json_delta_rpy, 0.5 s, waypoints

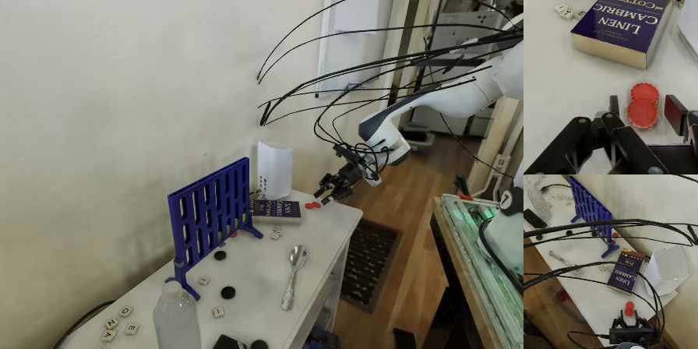R 423 -283 34, 62 54 -57, 66 -75 -1, 49. Camera 326 569 503, 32 -85 -42, -93 -36 1

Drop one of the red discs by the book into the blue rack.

{"arm": {"position": {"x": 6.1, "y": 2.1, "z": -23.1}, "rotation": {"roll": -0.3, "pitch": -0.4, "yaw": -0.8}, "grip": 0.56}}
